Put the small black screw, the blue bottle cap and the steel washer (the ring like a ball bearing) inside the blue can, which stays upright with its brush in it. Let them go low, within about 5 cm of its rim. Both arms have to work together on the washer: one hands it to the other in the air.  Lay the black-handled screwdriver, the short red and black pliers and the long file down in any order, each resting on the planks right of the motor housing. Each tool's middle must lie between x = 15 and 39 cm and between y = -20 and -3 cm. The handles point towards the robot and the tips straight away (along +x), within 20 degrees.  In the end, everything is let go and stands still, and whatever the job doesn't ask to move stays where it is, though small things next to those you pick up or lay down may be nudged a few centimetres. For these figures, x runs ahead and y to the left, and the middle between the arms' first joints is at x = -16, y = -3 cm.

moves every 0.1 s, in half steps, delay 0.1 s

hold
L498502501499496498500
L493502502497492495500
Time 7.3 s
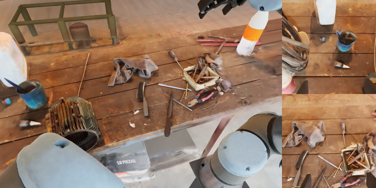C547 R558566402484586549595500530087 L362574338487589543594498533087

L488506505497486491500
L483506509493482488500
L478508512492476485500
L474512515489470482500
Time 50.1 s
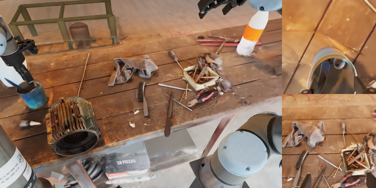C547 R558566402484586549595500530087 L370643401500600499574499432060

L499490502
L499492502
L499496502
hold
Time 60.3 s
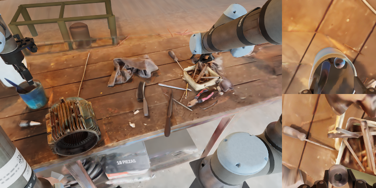C547 R557643449469590531563544435033 L370642401500600499574499432060

R235454535521458527490
R299466521515468521490
R227450497519456529490
R287462492514466523490
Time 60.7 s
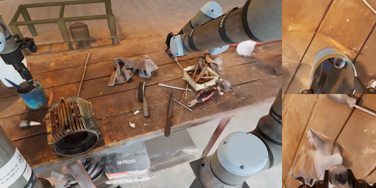C547 R531638452456584532566554449033 L370642401500600499574499432060

R186440459519448535490
R251452460515460527490
R181434416516446536490
R255450426512458529490
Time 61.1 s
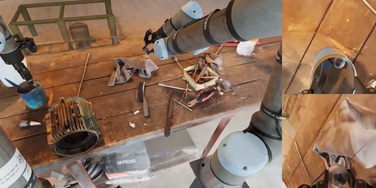C547 R493631448438574527567567468033 L370642401500600499574499432060

R206436382512446535490
R279452402508458528490
R245442362509450532490
R312458391507462525490
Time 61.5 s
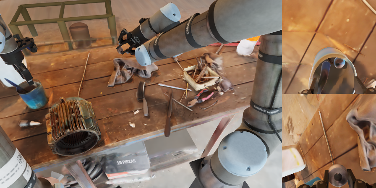C547 R463624435425564517562577484033 L370642401500600499574499432060

R290450357506456527490
R295450342506454529490
R339460370504462522490
R355464371504466522490
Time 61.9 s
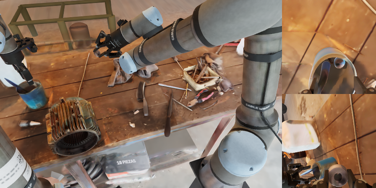C547 R440618419417555504555583496033 L370642401500600499574499432060

R393474399502474515490
R428484428501482511490
R456490453500488506490
R477496474499494504490
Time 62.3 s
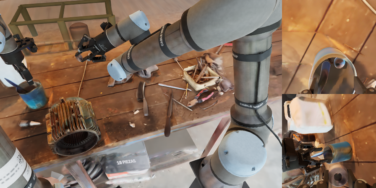C547 R430615410414551498551586502033 L370642401500600499574499432060

R488500486
R494502494
R495502496
R497502497
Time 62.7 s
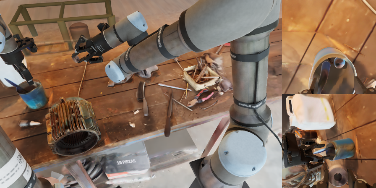C547 R429615408413550496550587502033 L370642401500600499574499432060

hold
hold
hold
hold
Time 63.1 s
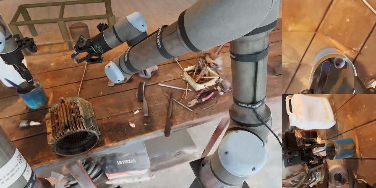C547 R428615408413550496550587502033 L370642401500600499574499432060

hold
L506500500501502498500
L523500501500510492500
L548496500500520479500
L577492500500534466500
L606482501502546452500
L630468504506556439500
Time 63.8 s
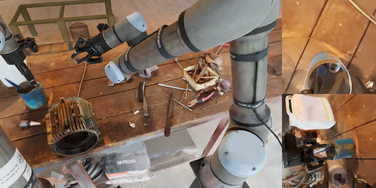C547 R428615408413550496550587502033 L378641401512599499564491424060

L651454504511562428500
L663436507517566422500
L668418511525564418500
L664400516532560416500
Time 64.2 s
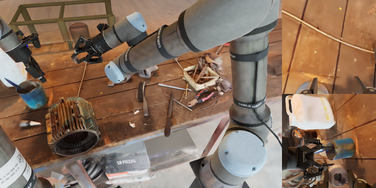C547 R428615408413550496550587502033 L397635401542591497536480409060

L654388522538552417500
L640380528543544421500
L620380532543534427500
L598388534542524437500
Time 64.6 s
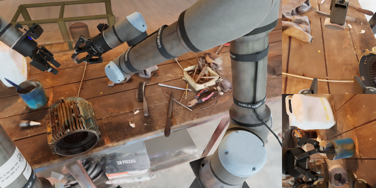C547 R429615408413550496550587502033 L413623403566575498513486402060

L574404531536516450500
L551428526527510464500
L530452518518506476500
L515472511510502486500
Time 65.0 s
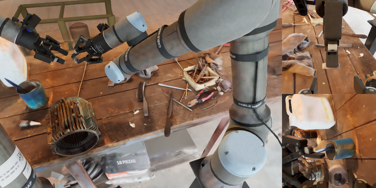C547 R429615408413550496550587502033 L422612407580560503505498400060

L506486506504502493500
L503494505
hold
hold
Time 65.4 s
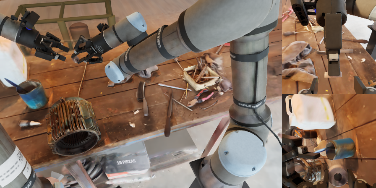C547 R429615408413550496550587502033 L423610407582558503504500400060

hold
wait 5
L509506498
L518514501
L527520500
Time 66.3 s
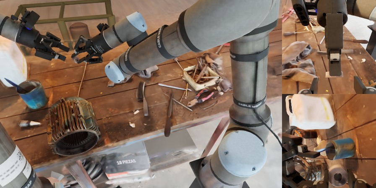C547 R429615408413550496550587502033 L424611408582558503504500400060

L533524502
L535526500
L537526501
L535524500
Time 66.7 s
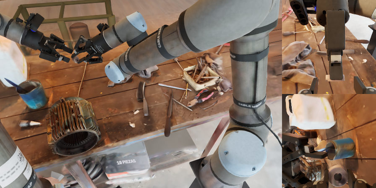C547 R429615408413550496550587502033 L427613408582558503504500400060

L534522500
L527520500
L523516499
L515512498
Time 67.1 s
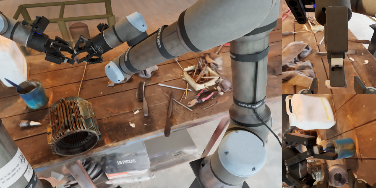C547 R429615408413550496550587502033 L431616408582558503504500400060

L511508499
L506504500
L504502499
L501502498500500500460
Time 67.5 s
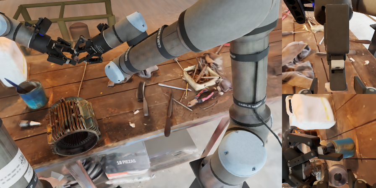C547 R429615408413550496550587502033 L432616408582558503504500400060

L500500500500500500460
L498500499500500500460
hold
L498500499500500500460
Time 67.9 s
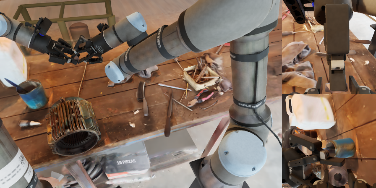C547 R429615408413550496550587502033 L432616408582558503504500400034

L498500499500500500466
L498500499500500500466
L498500499500500500466
R502500501500500500520
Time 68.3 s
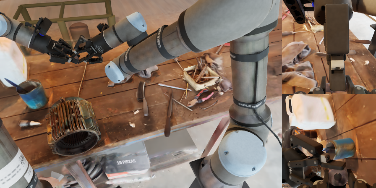C547 R429615408413550496550587502033 L432616408582558503504500400034

R502500501500500500520
R502500501500500500520
R502500501500500500520
R502500501500500500516
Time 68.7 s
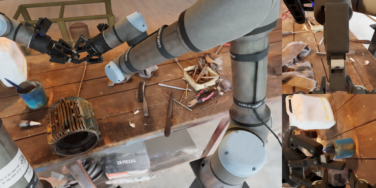C547 R429615408413550496550587502053 L432617408582558503504500400034

hold
R506496500
R513490500
R518486501
R523484501
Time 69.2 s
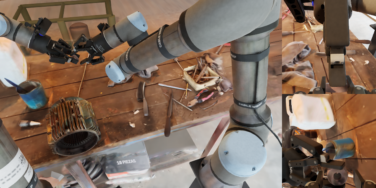C547 R430614408413550496550587502053 L432617408582558503504500400034

R521484500
R521484500
R519486499
R518486501
